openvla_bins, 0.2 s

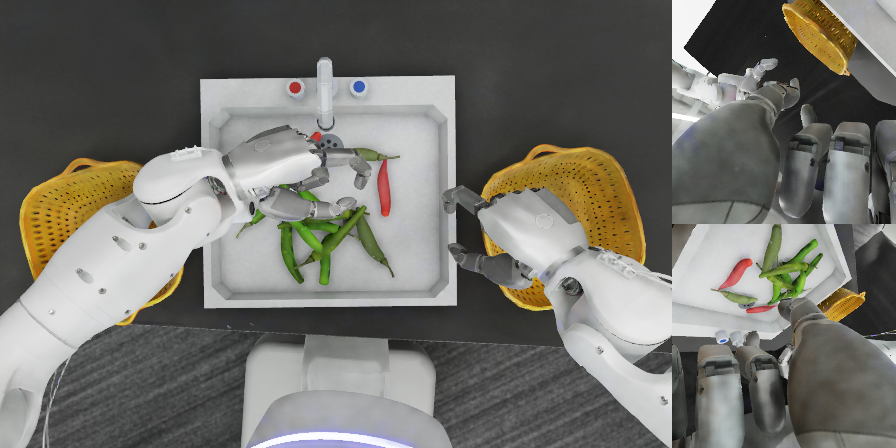R 154 6 664, -40 1 91, 7 100 2, 38, tips -48 -71 198, -46 -117 197, -24 -75 101, -4 -76 95, 16 -83 86. L 26 -39 660, 82 32 47, 41 -91 -9, 12, tips -41 83 195, -41 102 194, -21 73 101, -1 75 98, 17 80 87. Camera 856, -1 2 -100

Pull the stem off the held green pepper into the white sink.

128 128 128 128 128 128 101 128 128 128 128 128 128 128 128 128 128 128 128 128 128 128 128 128 128 128 128 128 40 128 128 128 128 128 128 128 128 128 128 128 128 128 128 128
